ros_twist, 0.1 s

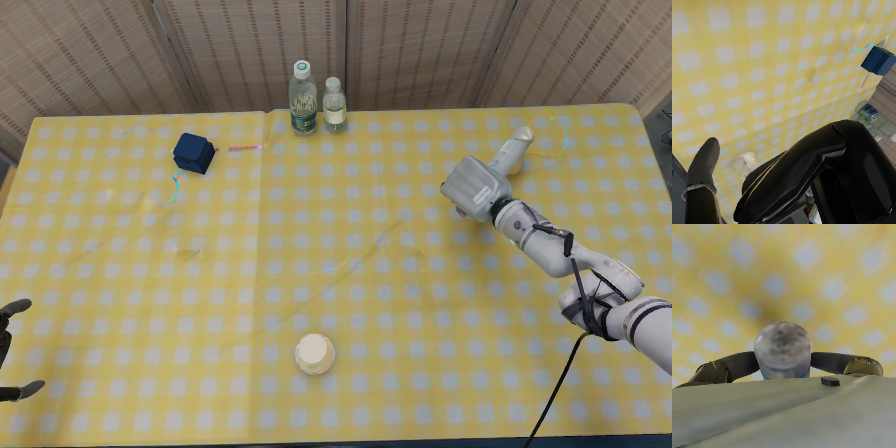R 573 -257 130, 14 -21 -97, 68 73 -6, 38, tips -14 98 120, -25 129 136, -30 87 92, -42 91 72, -59 88 68. L 305 432 217, 48 -44 -76, 87 9 49, 104, tips 11 63 140, 21 158 138, 32 81 94, 39 80 74, 53 87 60. Camera 204 -10 872, 40 1 -92, -1 -100 -1

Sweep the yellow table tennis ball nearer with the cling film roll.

right_twist: {linear: {x: 0.108, y: 0.085, z: 0.000}, angular: {x: 0.26, y: 0.03, z: -0.41}}
right_gripper: {position: 0.000}
right_thumb: {thumb_x: 0.000, thumb_y: 0.000, thumb_z: 0.000}
right_index: {index_x: 0.000, index_y: 0.000, index_z: 0.000}
right_middle: {middle_x: 0.000, middle_y: 0.000, middle_z: 0.000}
right_ring: {ring_x: 0.000, ring_y: 0.000, ring_z: 0.000}
right_little: {little_x: 0.000, little_y: 0.000, little_z: 0.000}
left_twist: {linear: {x: 0.000, y: 0.000, z: 0.000}, angular: {x: 0.00, y: 0.00, z: 0.00}}
left_gripper: {position: 0.104}
left_thumb: {thumb_x: 0.000, thumb_y: 0.000, thumb_z: 0.000}
left_index: {index_x: 0.000, index_y: 0.000, index_z: 0.000}
left_middle: {middle_x: 0.000, middle_y: 0.000, middle_z: 0.000}
left_ring: {ring_x: 0.000, ring_y: 0.000, ring_z: 0.000}
left_little: {little_x: 0.000, little_y: 0.000, little_z: 0.000}
